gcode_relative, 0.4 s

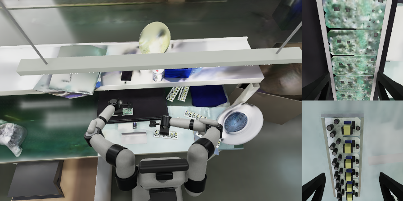R 353 -73 59, 0 1 -100, 98 -18 0, 74. L 515 255 87, -1 -1 -100, -100 -1 1, 62. Camera -114 50 1323, 50 -3 -87, -7 -100 0

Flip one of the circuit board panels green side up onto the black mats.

T1 G91 G1 X0.0 Y0.0 Z0.0 A0.0 B0.0 C0.0 S75.5
T2 G91 G1 X0.4 Y-0.3 Z-1.3 A-0.1 B0.0 C-0.1 S58.4
